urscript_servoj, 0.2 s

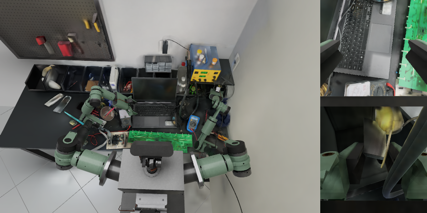R joints 127 -103 -49 -103 -20 73 -13, 659 -493 123, 76 -31 -58, -33 -94 7, 24. L joints 33 81 -71 -118 -66 112 -4, 405 141 226, 12 -58 -81, -98 -18 -1, 73. Camera -185 -22 1294, 50 0 -87, 3 -100 2
servoj([2.2237, -1.7958, -0.8603, -1.8058, -0.3418, 1.2706, -0.2247]) # right
rq_move(174) # right
servoj([0.5691, 1.4193, -1.2445, -2.0564, -1.1544, 1.9538, -0.0776]) # left
rq_move(7) # left

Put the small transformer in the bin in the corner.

servoj([2.2232, -1.7979, -0.8562, -1.8060, -0.3420, 1.2633, -0.2315]) # right
rq_move(255) # right
servoj([0.5668, 1.4199, -1.2422, -2.0513, -1.1496, 1.9523, -0.0764]) # left
rq_move(1) # left
